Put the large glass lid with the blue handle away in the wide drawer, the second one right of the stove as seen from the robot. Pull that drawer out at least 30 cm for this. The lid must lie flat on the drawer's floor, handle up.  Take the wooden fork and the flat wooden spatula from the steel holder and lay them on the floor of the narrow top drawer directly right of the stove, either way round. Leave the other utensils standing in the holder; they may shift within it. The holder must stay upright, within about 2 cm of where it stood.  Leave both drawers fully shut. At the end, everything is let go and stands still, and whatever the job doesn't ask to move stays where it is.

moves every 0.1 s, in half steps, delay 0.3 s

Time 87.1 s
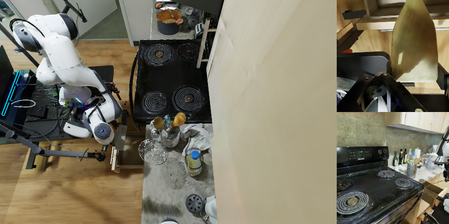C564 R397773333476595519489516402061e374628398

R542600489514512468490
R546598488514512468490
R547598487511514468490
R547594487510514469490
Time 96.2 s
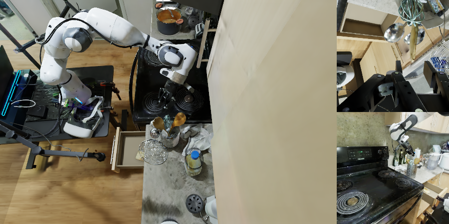C564 R480724361456569443550467420037e397643419

R510500491494500505500
R509500492496500504500
R509502492496500504500
R509502495
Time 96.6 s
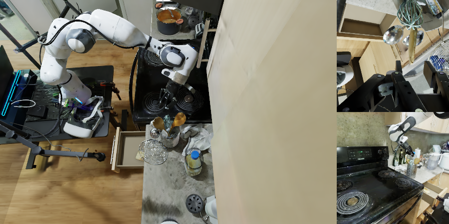C564 R481725361455568442550466421037e399645420

R506500495
R504498496
R503496497
R499494499
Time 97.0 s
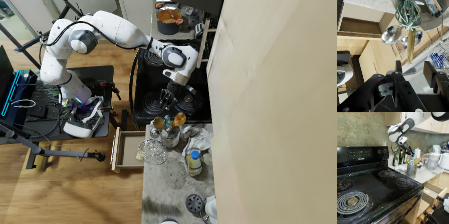C564 R481725360453566441550465421037e401647420

R499496499
hold
hold
hold
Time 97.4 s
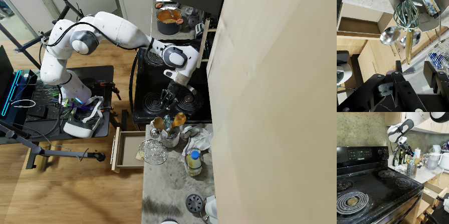C564 R482725360453566441551465421037e401649421

hold
R496500501
hold
R496500501
R482520484
R468538464
R466540463503498500500
R463552453
R460556450505498493500
R467546460505498493500e480474499
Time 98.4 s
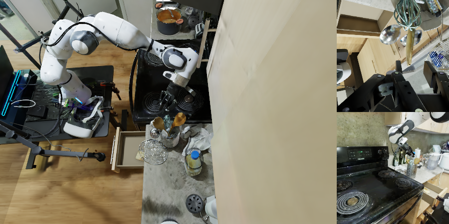C564 R480727358452564441551466421037e401648420

R472536469503498492500e481476503
R478528482503498492500
R486522496505498493500
R490518504506500492500
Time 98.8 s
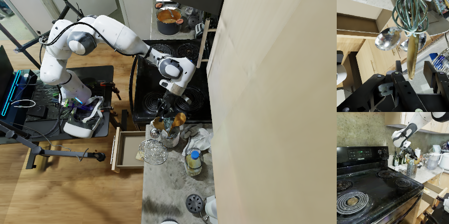C564 R475734349451564440552466422037e400647418

R495512507506500492500
R498508510506500492500
R501506510506500492500
R501506510505500493500
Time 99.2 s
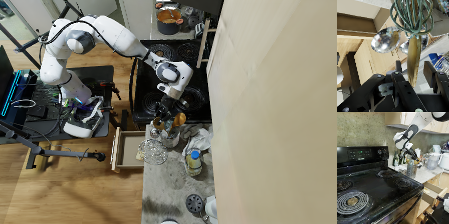C564 R472737347452564440553466422037e400646418

R501506510505500493500e494490511
R500506508505502493500
R500504508503502494463
R500504506503500497463
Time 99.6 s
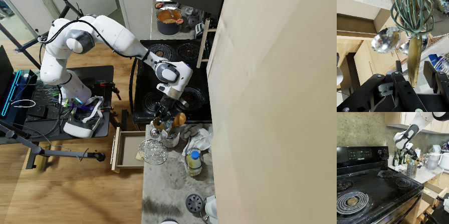C564 R472737347453564440553466422037e399646419

R500502503501500499465
R500502500500500500475
R501502499500500500484
R501502499500500500492
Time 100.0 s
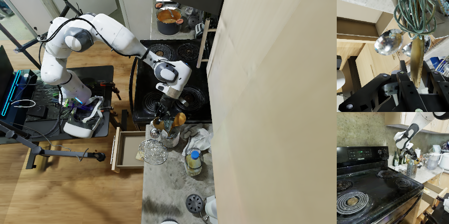C564 R472738348454567441552466421020e398645420

R500500500500500500492
R500500500500500500492
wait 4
R491478505
R481454512
R468428518
R459406524
R446376530
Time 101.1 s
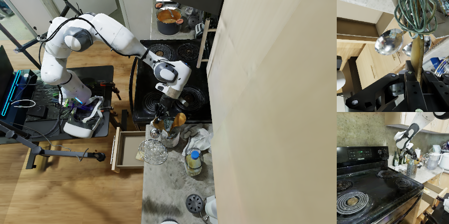C564 R472737348454567441552466421008e398644420

R436354534e411420516
R427338536e400418515
R423334537496496504492
R422336536496496504492
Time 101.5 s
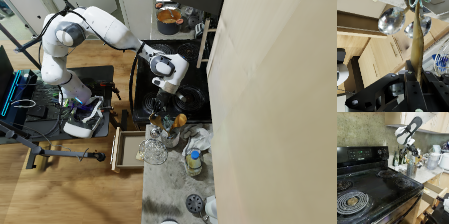C564 R468726351454568443550466420008e391637421

R422338533496496504492
R427352526496496504492
R432366521496498504492
R451406509496498504492
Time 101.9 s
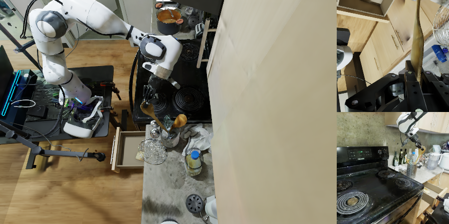C564 R459704357455568443550466420008e378627423

R470442500493498504492
R485468492491498505492
R492478488490498507492
R495480488490498507492
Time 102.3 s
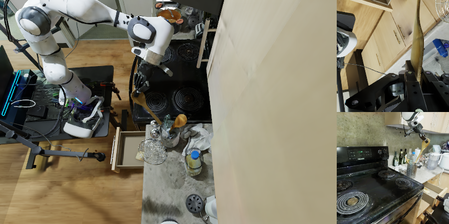C564 R450688362455570445550468419008e366621421

R498476489490498507492
R499478493491500505492
R500484497494500503492
R504488499
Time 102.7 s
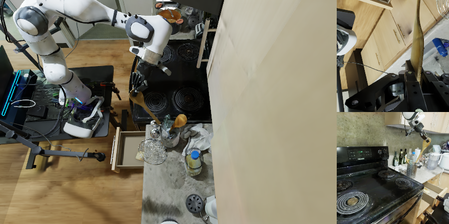C564 R449687361455569444551468420008e365620420

R504492499
R504496499
hold
hold
